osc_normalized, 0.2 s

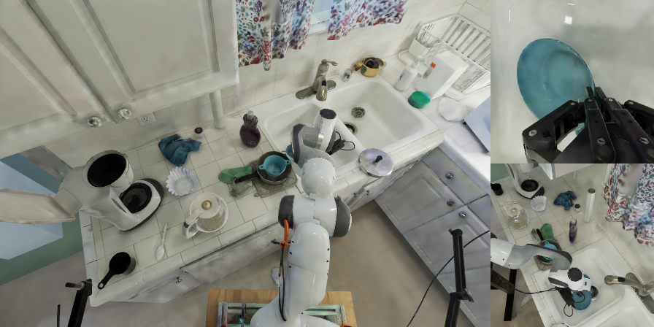R 771 -193 99, 3 -3 -100, -59 81 -5, 3. Camera 67 134 1205, 51 2 -86, 2 -100 -1

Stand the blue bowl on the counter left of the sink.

[-0.002, 0.004, 0.003, 0.000, 0.000, 0.000, 1.00]
